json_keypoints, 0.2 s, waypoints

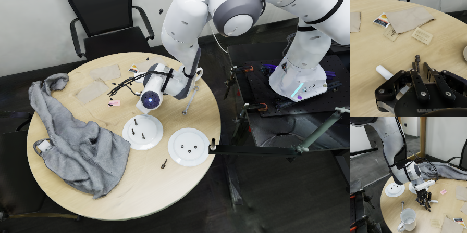R 529 -204 18, -7 -69 -72, -100 9 2, 24. Camera 546 524 925, -9 -53 -85, -99 16 0
{"arm": {"points": [538.3, -121.1, 104.5, 551.3, -206.0, 17.8, 507.3, -202.0, 18.6]}}

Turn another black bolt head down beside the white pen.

{"arm": {"points": [539.7, -123.1, 102.4, 553.0, -208.7, 16.4, 508.8, -204.1, 16.5]}}
